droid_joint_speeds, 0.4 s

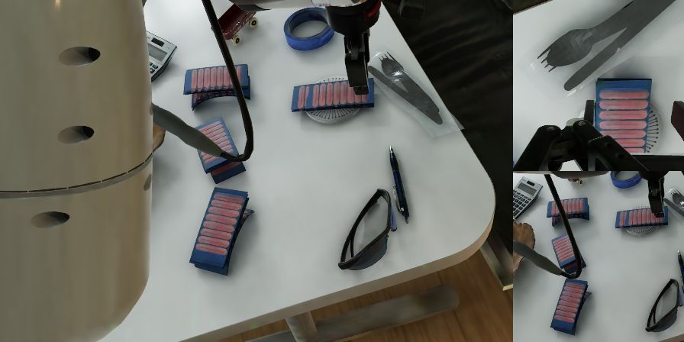R joints -21 37 12 -107 -10 142 -97, 624 -101 59, -2 -1 -100, -100 -6 2, 70. Camera -17 -219 717, 54 31 -78, 18 -95 -25

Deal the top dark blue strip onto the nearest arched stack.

[0.02, 0.07, -0.03, 0.02, -0.04, 0.06, 0.05, 0.21]
